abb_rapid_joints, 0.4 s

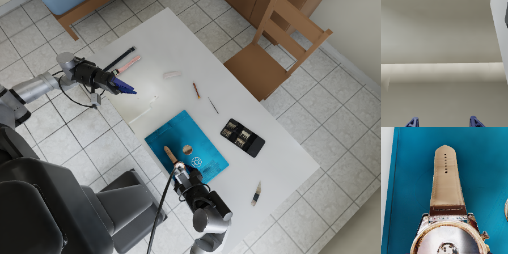R joints -21 -40 17 -104 -82 74 -152, 329 -72 55, 3 77 -63, 100 -4 0, 50. L joints 4 59 1 -82 159 69 -72, 372 281 210, 47 -88 0, -1 0 -100, 36. Camera 355 -120 892, 15 20 -97, 78 -62 -1
T_ROB_R: MoveAbsJ [-21.2,-40.3,17.5,-103.9,-82.4,73.9,-151.7], vmax, fine, tool0;
T_ROB_R: g_MoveTo 50.3;
T_ROB_L: MoveAbsJ [3.7,59.1,0.7,-81.9,158.8,69.2,-71.9], vmax, fine, tool0;
T_ROB_L: g_MoveTo 36.3;

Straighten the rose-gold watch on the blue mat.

T_ROB_R: MoveAbsJ [-36.6,-37.6,34.1,-108.5,-60.5,83.7,-126.1], vmax, fine, tool0;
T_ROB_R: g_MoveTo 8.9;
T_ROB_L: g_MoveTo 37.3;
